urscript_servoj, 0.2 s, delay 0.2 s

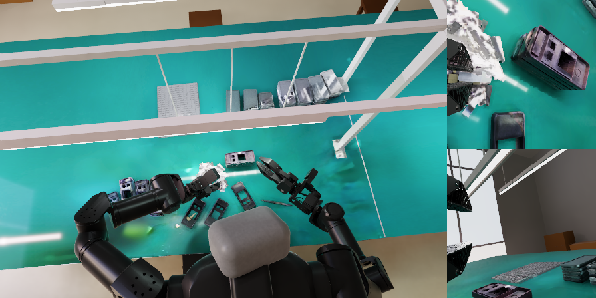R joints 11 -33 8 -95 -122 36 18, 443 -132 176, 72 69 9, -7 20 -98, 39. L joints -63 50 -98 -110 61 33 11, 417 55 28, 37 -49 -79, -88 -47 -12, 12. Camera 59 43 1290, 38 -2 -93, -9 -100 -1
servoj([0.1902, -0.5758, 0.1413, -1.6585, -2.1296, 0.6326, 0.3150]) # right
rq_move(147) # right
servoj([-1.1050, 0.8715, -1.7030, -1.9277, 1.0610, 0.5679, 0.1959]) # left
rq_move(221) # left

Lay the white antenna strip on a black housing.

rq_move(145) # right
servoj([-1.1117, 1.0459, -1.8664, -2.2597, 1.2841, 0.5418, 0.5408]) # left
rq_move(241) # left
